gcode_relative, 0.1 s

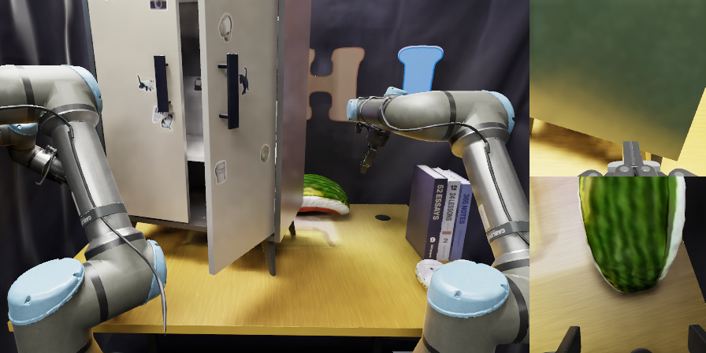R 825 -396 201, 12 31 -94, 96 -27 3, 87. L 597 515 188, 4 -87 -50, -100 -5 0, 1. Camera -558 -3 582, 96 -1 -28, -1 -100 1

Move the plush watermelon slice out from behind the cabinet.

T1 G91 G1 X2.2 Y1.6 Z-5.5
T2 G91 G1 X0.0 Y0.0 Z0.0 A0.0 B0.0 C0.0 S0.0
